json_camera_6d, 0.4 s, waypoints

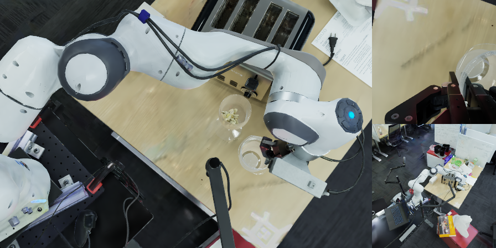R 216 95 1173, -26 32 91, -88 -46 -9, 11. Camera 1312, 0 -22 -98
{"arm": {"position": [0.216, 0.095, 1.173], "rotation": [-0.388, 0.827, -0.407, -0.883, -0.460, -0.093], "gripper": 0.011}}

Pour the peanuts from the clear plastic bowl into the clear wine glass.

{"arm": {"position": [0.220, 0.107, 1.223], "rotation": [-0.500, 0.823, -0.269, -0.845, -0.532, -0.058], "gripper": 0.011}}
